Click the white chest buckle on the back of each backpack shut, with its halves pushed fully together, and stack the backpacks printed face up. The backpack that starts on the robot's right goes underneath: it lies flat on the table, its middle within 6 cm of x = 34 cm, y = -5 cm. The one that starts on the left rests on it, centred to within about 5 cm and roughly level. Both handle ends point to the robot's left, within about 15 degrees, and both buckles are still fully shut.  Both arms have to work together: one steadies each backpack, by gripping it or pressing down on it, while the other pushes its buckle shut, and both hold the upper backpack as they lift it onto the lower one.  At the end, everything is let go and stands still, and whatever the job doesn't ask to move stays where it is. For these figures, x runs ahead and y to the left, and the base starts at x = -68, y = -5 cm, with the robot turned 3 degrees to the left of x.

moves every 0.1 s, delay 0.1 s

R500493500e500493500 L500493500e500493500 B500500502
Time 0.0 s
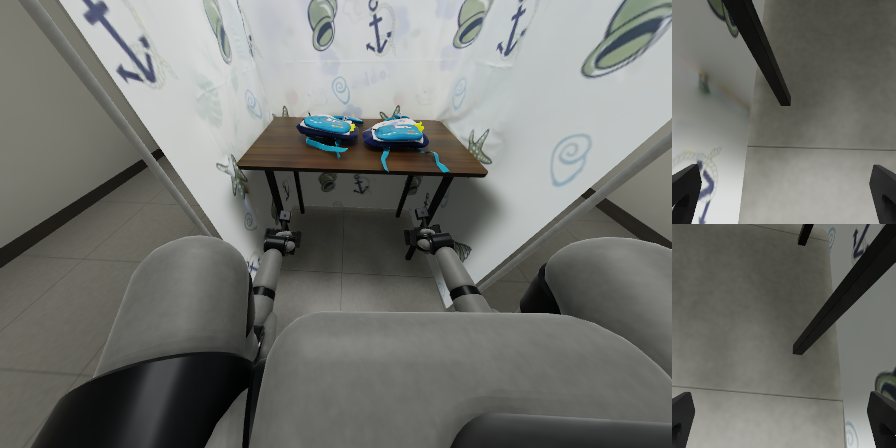C546 R588654386513565575598478502089e577601269 L444658383486567573598519501089e457602268

R499483502e501485501 L502489499e501486500
R499477502e501479501 L502483498e501480500
R498476502e500477501 L502480499e501478500
R499476502e500477501 L501480499e501478500
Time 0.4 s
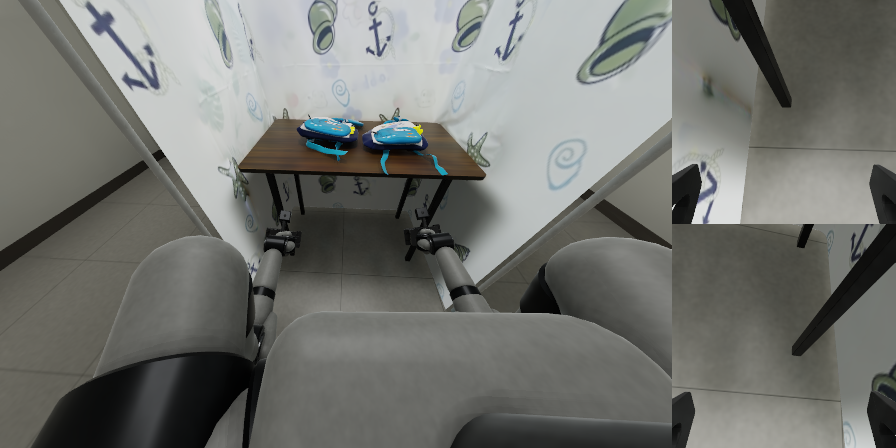C547 R591656382514565575598478500089e578604265 L447660381487567573598519500089e457605265

R499476501e500477501 L501479499e501478500
R498480501e500481500 L501483499e500482500
R499487501e500488501 L501490499e500488500
R499493502e500493501 L501497499e501494500
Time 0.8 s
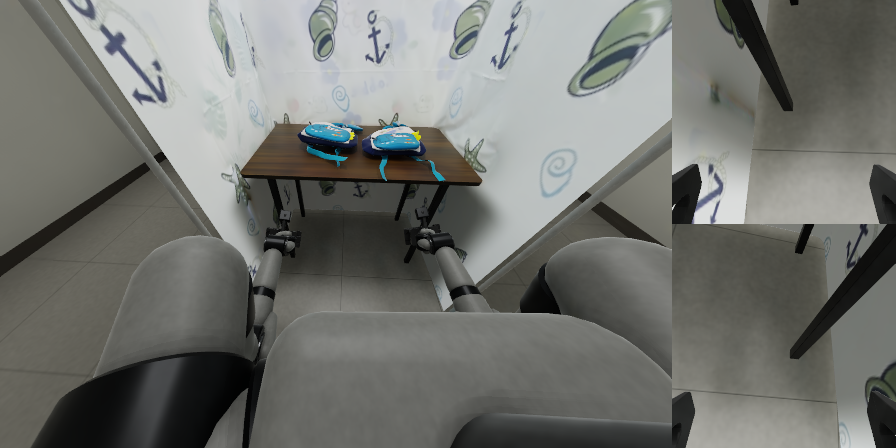C547 R591656383515565575598478500089e577605266 L447660383488567574598519499089e457606267

R499497501e500495501 L501501498e501496500
R499498500e500495501 L501502498e501496500
Re500496501 L501502498e501496500
L501502497
R499498501 L501501498
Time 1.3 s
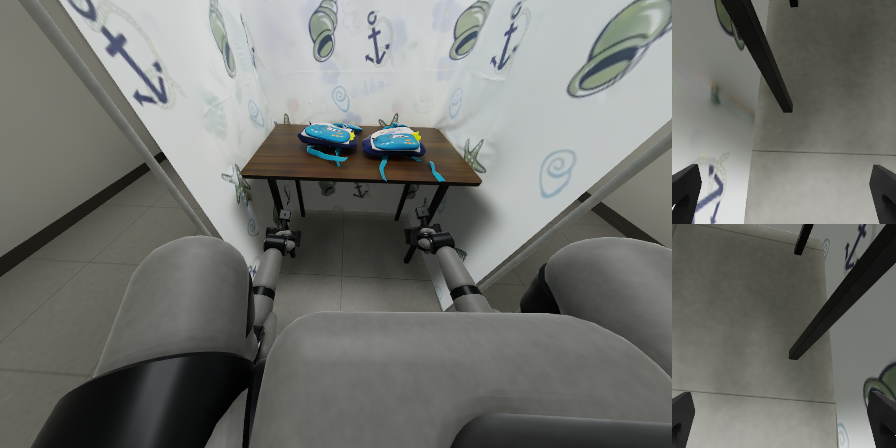C546 R587651385513565575598478502089e576600267 L443656382486567573598518502089e455601266

R500498501
hold
hold
R494490499502497496500 L501490500501504503500
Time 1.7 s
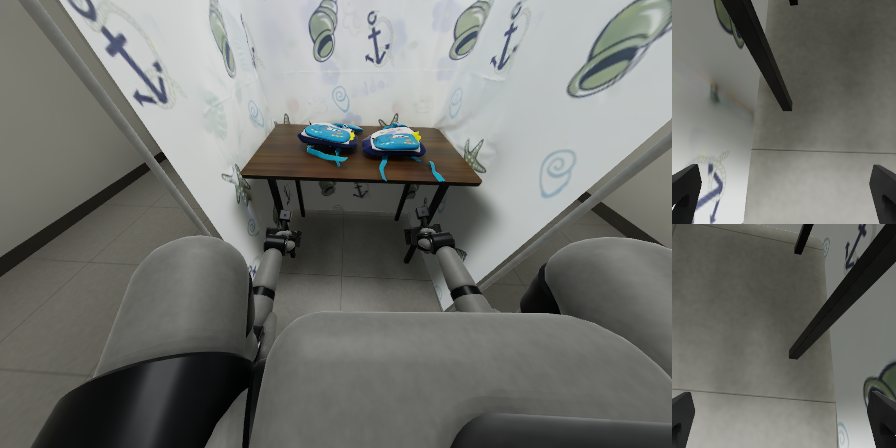C546 R587652385513565575598478502089e576600266 L443656382486567573598518502089e454601265

R487481498504493493500 L502481499503508507500
R477465498507488487500 L502465499505513512500
R475461495507485483500 L502460496506517515500
R470455493509482480500 L501452496507521518500
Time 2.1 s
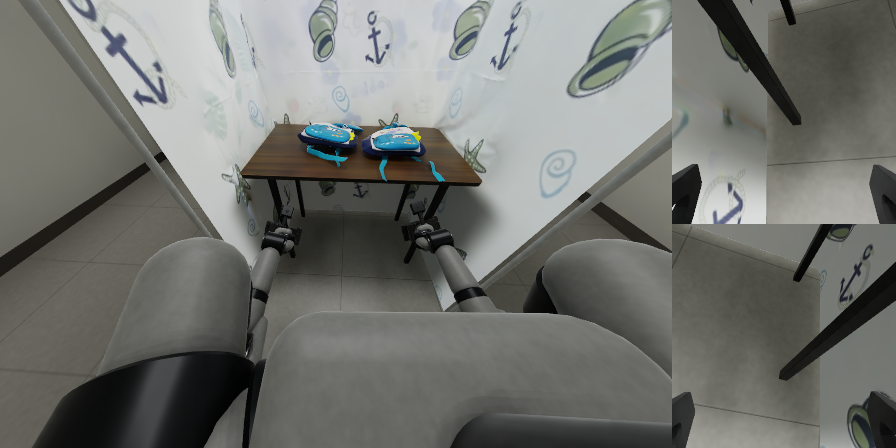C546 R580640385511557581593466511089e580600264 L445646382489562578595530490089e448600262

R469449494510481478500e524490487 L500449496507522520500
R467447493511481478500e525486492 L502446497508523521500
R465448493510481479500 L504445497508524521500
R466448494510480478500 L504447496507524521500
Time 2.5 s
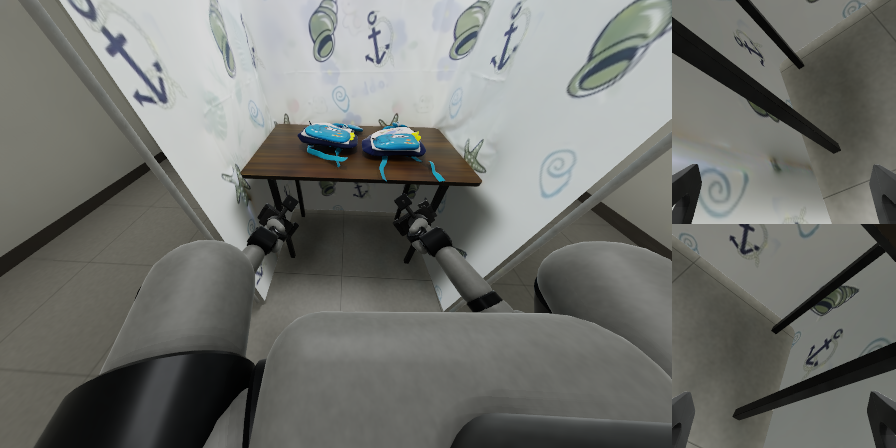C546 R566621382503543590574439526089e590595260 L446625381499551586577555469089e432591256

R468443497511480477500 L503447496507523521500
R467438499513480478500 L501444497508522521500
R465440498512480478500 L501443498509523521500
R465442499510482479500 L503449501508523521500
